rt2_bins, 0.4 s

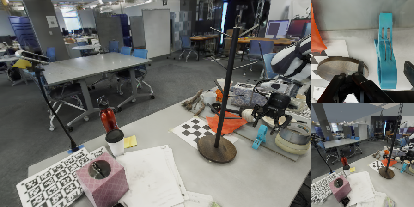R 571 -231 92, 6 55 -83, -100 10 -1, 66. Camera 441 472 539, 70 -55 -46, -64 -77 -6

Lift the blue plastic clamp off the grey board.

0 128 130 125 128 128 128 61
